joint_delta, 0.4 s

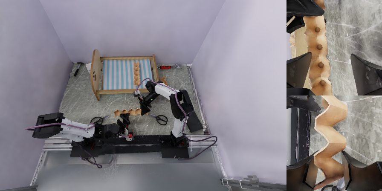R joints 28 107 71 -62 -54 -60, 197 -63 81, -45 67 -58, 85 12 -51, 42. L joints -84 66 13 26 -27 55, 132 30 87, 54 -74 -40, -53 7 -85, 80. Camera -193 -20 974, 51 -5 -86, 0 -100 6

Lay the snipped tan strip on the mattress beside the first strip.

R500500500500500500497 L493506501581480529501
